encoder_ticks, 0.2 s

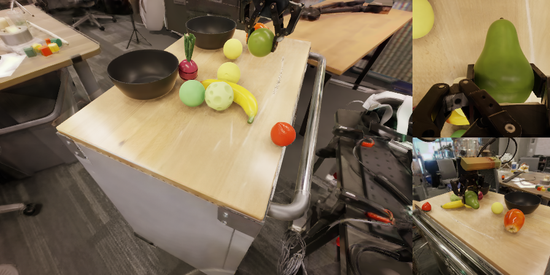R joints 5 -4 -15 -135 -1 132 -86, 487 -79 88, 2 1 -100, -97 23 -2, 62. Camera 407 443 300, 27 -62 -73, -91 -40 0
2105,2001,1882,510,2038,3551,1069,62

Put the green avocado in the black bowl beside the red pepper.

2104,2012,1883,530,2028,3526,1087,22
